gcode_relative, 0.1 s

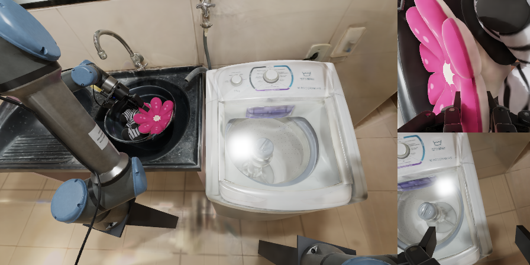R 374 -435 413, 45 0 -89, 1 -100 0, 87. L 459 411 14, -11 -70 -70, 11 70 -71, 27. Camera 30 -65 716, 44 23 -87, 25 -96 -12

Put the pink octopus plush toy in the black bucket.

T1 G91 G1 X0.0 Y0.0 Z0.0 A0.0 B0.0 C0.0 S87.2
T2 G91 G1 X0.0 Y0.0 Z0.0 A0.0 B0.0 C0.0 S4.8
